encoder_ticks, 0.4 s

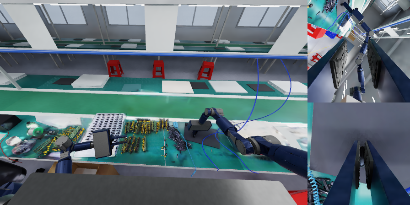R joints -45 82 78 -29 15 67 -2, 625 -341 35, 11 0 -99, 1 -100 0, 5. L joints -94 -104 60 -92 -72 105 -38, 442 180 234, 25 -97 -5, 63 13 77, 26. Torso joints 618. Base. Camera 111 0 829, 75 2 -66, 3 -100 1
1534,2976,2941,1716,2215,2812,2022,5,974,865,2725,1001,1223,3246,1617,26,618,0,0,2048

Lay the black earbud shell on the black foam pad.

1536,2978,2944,1727,2212,2804,2021,18,974,865,2725,1001,1223,3246,1617,25,618,0,0,2048
